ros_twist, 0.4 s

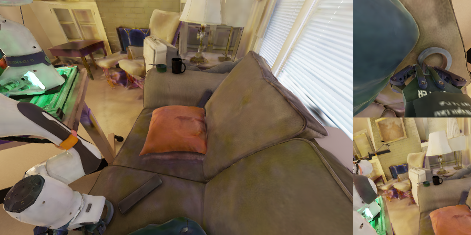R 127 -559 42, 9 -6 -99, -43 90 -10, 17. Camera 355 -744 685, 28 68 -68, 93 -37 1

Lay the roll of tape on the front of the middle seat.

twist: {linear: {x: 0.001, y: -0.001, z: -0.004}, angular: {x: 0.00, y: 0.01, z: 0.00}}
gripper: {position: 0.000}
